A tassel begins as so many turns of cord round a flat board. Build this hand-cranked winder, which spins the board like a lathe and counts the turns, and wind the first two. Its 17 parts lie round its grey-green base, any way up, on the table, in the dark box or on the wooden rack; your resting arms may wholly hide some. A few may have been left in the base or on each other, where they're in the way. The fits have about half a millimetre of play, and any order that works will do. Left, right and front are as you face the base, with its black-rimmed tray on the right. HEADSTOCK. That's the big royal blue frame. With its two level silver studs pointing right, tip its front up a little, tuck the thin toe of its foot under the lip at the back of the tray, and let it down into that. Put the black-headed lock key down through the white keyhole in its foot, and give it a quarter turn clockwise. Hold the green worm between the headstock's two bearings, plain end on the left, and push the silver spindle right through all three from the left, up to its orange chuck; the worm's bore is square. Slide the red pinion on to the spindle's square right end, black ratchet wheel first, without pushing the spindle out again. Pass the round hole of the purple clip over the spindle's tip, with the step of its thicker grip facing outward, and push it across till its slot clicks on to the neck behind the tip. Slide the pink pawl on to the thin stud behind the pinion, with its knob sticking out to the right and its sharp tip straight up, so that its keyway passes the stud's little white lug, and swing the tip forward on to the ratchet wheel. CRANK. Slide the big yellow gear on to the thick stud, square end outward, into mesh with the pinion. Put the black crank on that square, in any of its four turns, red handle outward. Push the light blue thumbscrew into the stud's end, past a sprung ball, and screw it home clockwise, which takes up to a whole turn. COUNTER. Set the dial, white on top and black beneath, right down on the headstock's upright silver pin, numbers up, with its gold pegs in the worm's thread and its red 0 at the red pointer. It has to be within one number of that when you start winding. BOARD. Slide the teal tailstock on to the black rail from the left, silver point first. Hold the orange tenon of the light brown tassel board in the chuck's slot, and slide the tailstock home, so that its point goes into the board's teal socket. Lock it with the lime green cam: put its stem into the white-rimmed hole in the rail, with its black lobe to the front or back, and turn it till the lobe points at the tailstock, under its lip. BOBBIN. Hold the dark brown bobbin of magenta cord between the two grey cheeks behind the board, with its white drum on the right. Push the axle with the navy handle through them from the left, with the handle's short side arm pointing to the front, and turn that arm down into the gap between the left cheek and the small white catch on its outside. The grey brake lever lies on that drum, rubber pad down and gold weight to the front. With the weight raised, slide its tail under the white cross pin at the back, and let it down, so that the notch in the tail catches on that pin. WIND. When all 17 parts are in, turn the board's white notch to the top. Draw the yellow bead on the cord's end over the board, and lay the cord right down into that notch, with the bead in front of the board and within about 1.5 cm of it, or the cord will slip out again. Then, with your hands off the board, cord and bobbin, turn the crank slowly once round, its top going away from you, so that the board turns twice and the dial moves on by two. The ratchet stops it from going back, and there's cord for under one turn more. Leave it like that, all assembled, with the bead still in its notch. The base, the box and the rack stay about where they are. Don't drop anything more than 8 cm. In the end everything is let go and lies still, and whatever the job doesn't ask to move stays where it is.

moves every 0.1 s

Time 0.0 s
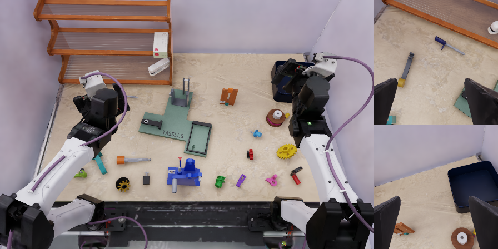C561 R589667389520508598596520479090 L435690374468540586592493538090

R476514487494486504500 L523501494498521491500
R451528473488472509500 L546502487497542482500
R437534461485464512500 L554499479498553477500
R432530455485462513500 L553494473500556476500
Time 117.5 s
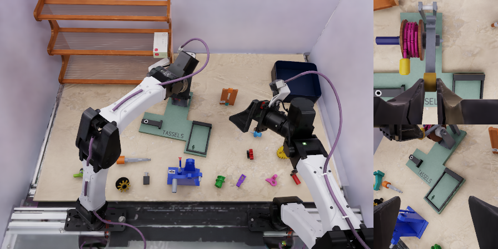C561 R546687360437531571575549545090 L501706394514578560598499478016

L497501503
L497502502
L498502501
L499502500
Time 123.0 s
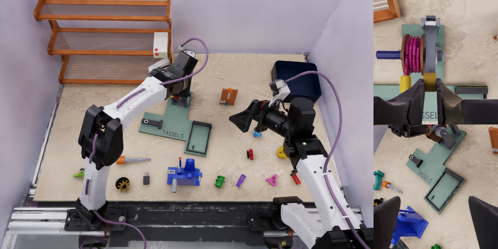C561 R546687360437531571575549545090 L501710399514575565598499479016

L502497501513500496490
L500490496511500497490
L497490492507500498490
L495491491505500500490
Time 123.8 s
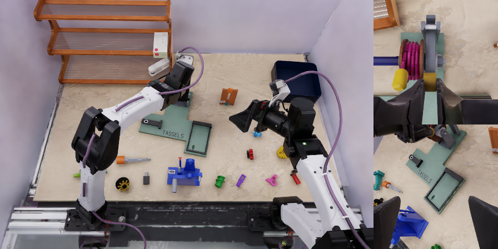C561 R546687360437531571575549545090 L501712400517567572598498479016

L494495489
L494494489
L494495489
L495495490
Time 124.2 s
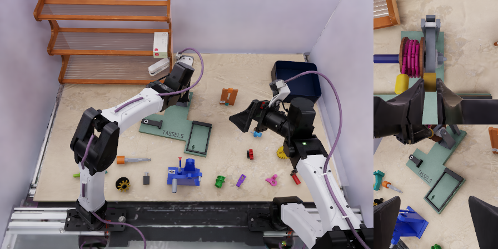C561 R546687360437531571575549545090 L500711399517567572598498478016

L495495493
L496497496
L497498499
L498499500
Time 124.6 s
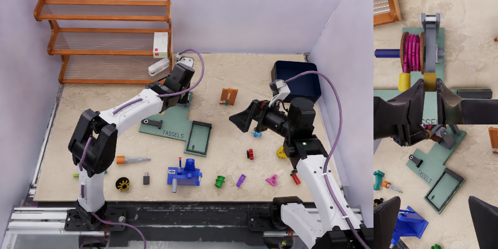C561 R546687360437531571575549545090 L500711397516567572598500478016

L499499501
hold
L501497504504499499490
L503494506508498497490
L503494506510498497490
L502493506512498497490
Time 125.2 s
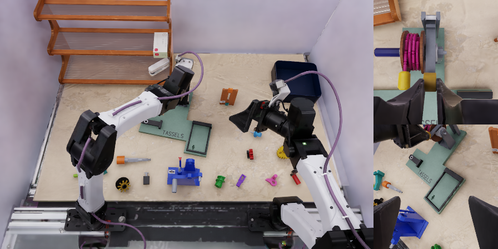C561 R546687360437531571575549545090 L500711396517565574598500478016

L503492508513498496490
L504492510514499496490
L504492510515499495490
L504492511515499495490
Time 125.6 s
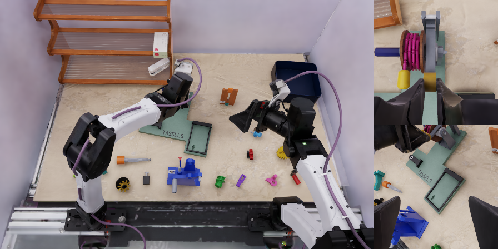C561 R546687360437531571575549545090 L500712395518559579598500478016

L504494509513499496490
L503496508510499497490
L502498506508499498490
L501500504506499498490
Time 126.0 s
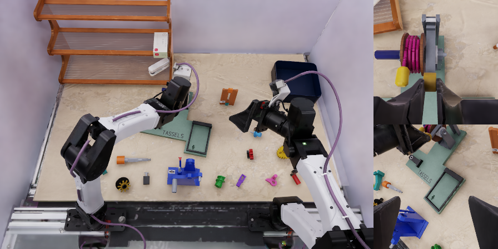C561 R546687360437531571575549545090 L500712396519553583598500478016

L501501503505499499490
L500501503504499499490
L500501503503499500490
L500501503
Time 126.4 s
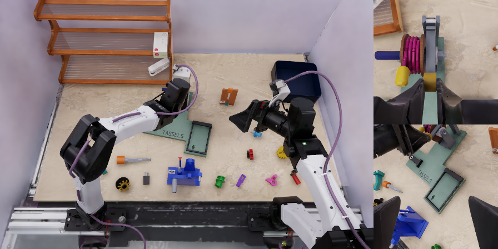C561 R546687360437531571575549545090 L500712396519551584598500478016

L500501503
L500501503
L500501503
L500501503
L500501503
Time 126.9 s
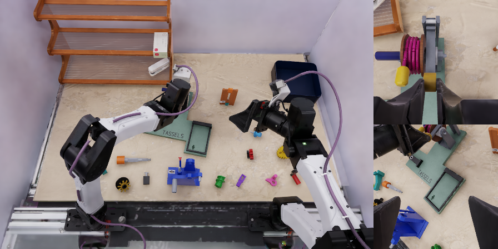C561 R546687360437531571575549545090 L500712396519550584598500478016

L500501503
L501501502
L501501502
L502501502
L501501502
L501501502
L501501502
L501501502
L500504498495500501490
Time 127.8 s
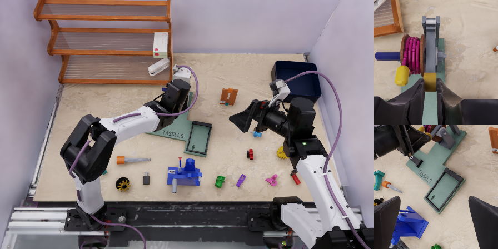C561 R546687360437531571575549545090 L500712396518550585598500479016

L498507495490500503490
L498505494487500503490
L498503494484500504490
L500498498486500502490
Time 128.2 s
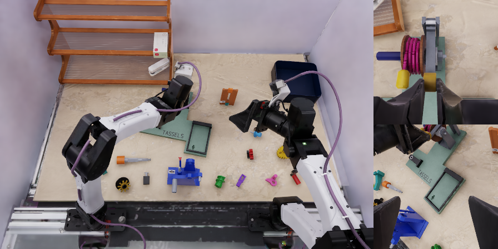C561 R546687360437531571575549545090 L500711396516555582598502479016

L501494502488500500490
L501497501490501499490
L500500499492501498490
L500502499494501497490
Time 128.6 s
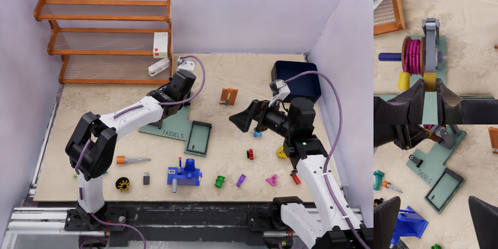C561 R546687360437531571575549545090 L501709397515559580598504479016

L500502499494501497490
L500502499494501497490
L500502499494501497490
L500502498495501497490
